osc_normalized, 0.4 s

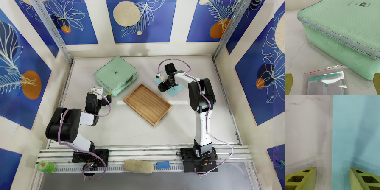R 460 -145 14, 30 26 -92, 64 -76 -1, 37. L 378 277 79, 91 -4 -41, -8 -99 -9, 93. Camera -152 -2 965, 50 1 -86, -2 -100 -2

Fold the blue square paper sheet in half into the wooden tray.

[-0.005, -0.005, -0.007, 0.000, 0.006, -0.003, 1.00, 0.000, 0.000, 0.000, 0.000, 0.000, 0.000, -1.00]
